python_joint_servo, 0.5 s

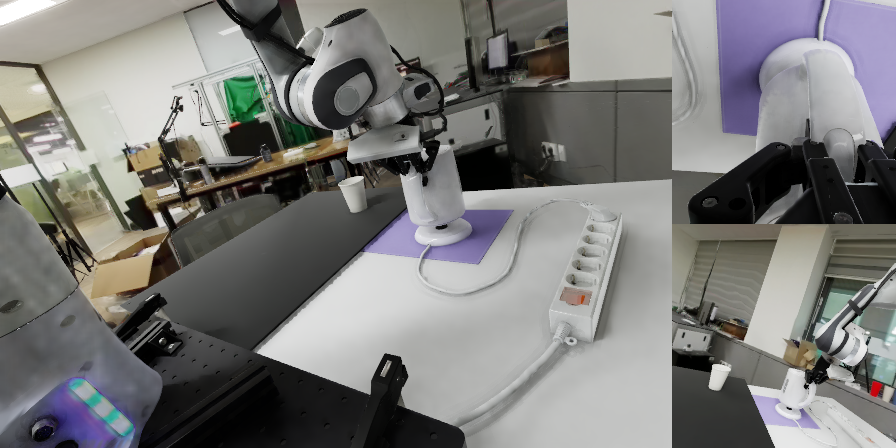R joints -25 32 15 -128 12 183 -30, 630 -111 173, 42 2 -91, -7 100 -1, 19. Camera -4 -418 382, 70 63 -34, 56 -78 -28
arm.servo_j([-0.431, 0.557, 0.263, -2.226, 0.208, 3.190, -0.523])
arm.gripper.move(0.019)

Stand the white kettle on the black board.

arm.servo_j([-0.432, 0.532, 0.265, -2.222, 0.213, 3.161, -0.505])
arm.gripper.move(0.000)
